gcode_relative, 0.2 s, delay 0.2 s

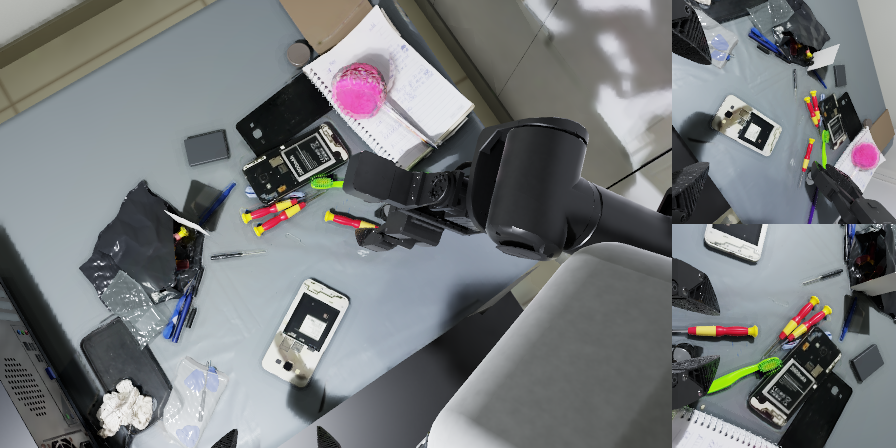R 339 -53 56, 34 30 -89, 68 -73 1, 41. L 164 188 157, 56 -32 -77, -50 -87 0, 92. Camera 197 84 1040, 15 -10 -98, -53 -85 0

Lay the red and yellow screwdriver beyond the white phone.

T1 G91 G1 X1.0 Y4.0 Z-18.7 A-0.1 B0.2 C0.0 S34.0
